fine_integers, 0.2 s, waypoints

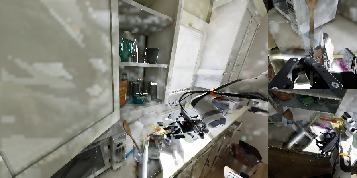R 452 -23 209, 68 57 -46, 63 -78 -3, 60. Camera 299 496 648, 65 -71 -27, -73 -69 5
45187,-2258,20895,-22722,-7762,-13697,6009

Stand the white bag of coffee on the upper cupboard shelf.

48250,-226,17590,-22806,-8286,-13484,5145
